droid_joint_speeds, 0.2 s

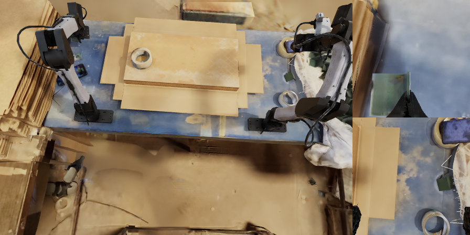R joints -14 77 99 -85 -7 -13, 272 -502 286, 47 2 -88, 2 -100 -1, 94. L joints 9 113 80 -30 -22 5, 450 600 50, 35 44 -83, 23 -90 -38, 2. Camera -285 22 996, 29 0 -96, 5 -100 1

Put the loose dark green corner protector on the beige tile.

[0.00, 0.00, 0.00, 0.00, 0.00, 0.00, 0.00, 0.00, 0.01, 0.01, -0.01, 0.00, 0.00, 1.00]
